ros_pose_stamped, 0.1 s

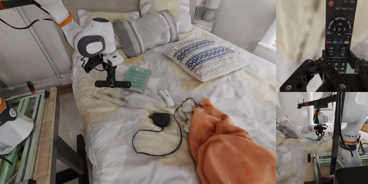R 461 157 89, 0 0 -100, 36 93 0, 48. Camera 398 -432 590, 25 66 -71, 93 -36 -1
pose: {position: {x: 0.4611, y: 0.1570, z: 0.0892}, orientation: {x: -0.184, y: -0.983, z: 0.000, w: 0.001}}
gripper: {position: 0.0475}

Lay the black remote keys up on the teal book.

pose: {position: {x: 0.5269, y: 0.2005, z: 0.0936}, orientation: {x: 0.068, y: -0.998, z: -0.005, w: 0.012}}
gripper: {position: 0.0075}
